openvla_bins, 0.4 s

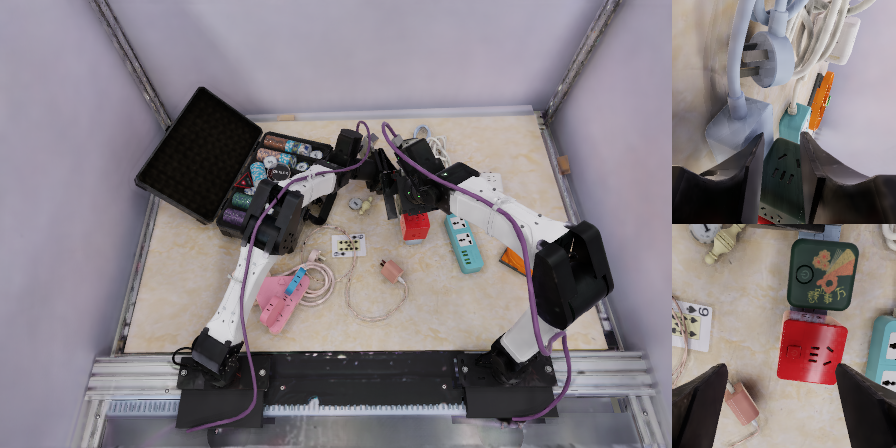R 167 -41 979, -11 -6 99, 97 -21 9, 82. L 179 -107 1127, 92 4 40, 36 -53 -77, 25. Camera 982, -4 -49 -87

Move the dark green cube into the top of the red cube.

137 103 140 102 143 134 252 128 128 127 128 128 128 76
